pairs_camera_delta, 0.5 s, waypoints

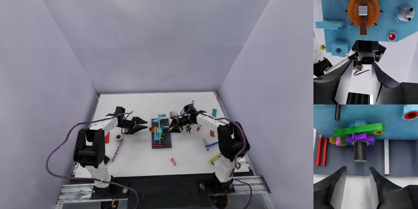R 98 171 868, -87 36 33, -6 -75 66, 37. L -77 139 820, 87 27 41, -5 -78 62, 32. Camera 878, 0 -62 -79

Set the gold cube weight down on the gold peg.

R: position x=+3 y=-6 z=-5 rotation rx=+0.1 ry=+0.4 rz=+0.1 grip=-1 | L: position x=+0 y=+0 z=+0 grip=+1
